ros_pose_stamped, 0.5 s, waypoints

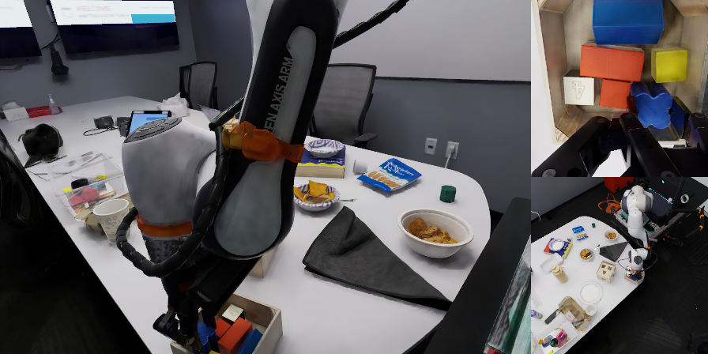R 406 420 57, -1 0 -100, -31 95 0, 36. Camera 68 550 483, 68 -60 -42, -68 -73 -8
pose: {position: {x: 0.4062, y: 0.4201, z: 0.0574}, orientation: {x: 0.155, y: -0.988, z: 0.001, w: 0.003}}
gripper: {position: 0.0356}

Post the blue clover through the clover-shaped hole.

pose: {position: {x: 0.4070, y: 0.4043, z: 0.1451}, orientation: {x: 0.153, y: -0.988, z: -0.005, w: -0.001}}
gripper: {position: 0.0009}
